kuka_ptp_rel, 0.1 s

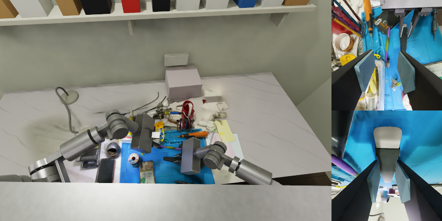R joints 114 -95 30 62 33 -51 -35, 329 -63 20, 10 50 -86, -99 11 -5, 23. L joints -107 -97 147 -83 -23 70 40, 388 41 125, 8 -50 -86, -99 8 -13, 35. Torso joints 69. Base. Camera 78 1 830, 57 0 -82, 1 -100 1

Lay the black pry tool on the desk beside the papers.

R: PTP_REL {A1 0.00, A2 0.01, A3 0.00, A4 0.81, A5 -0.19, A6 -0.73, A7 0.16}
R: GRIP(12.2)
